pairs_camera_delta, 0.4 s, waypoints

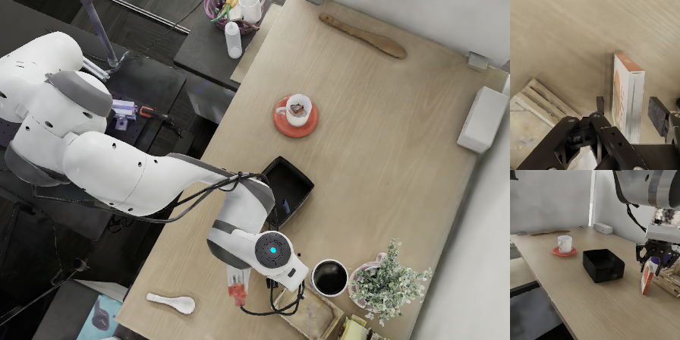R 36 242 1190, 1 26 97, -10 -96 26, 49. Camera 1292, -1 -26 -97

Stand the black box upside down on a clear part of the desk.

position x=-8 y=-31 z=-43 rotation rx=+1.9 ry=+0.8 rz=-10.1 grip=-1
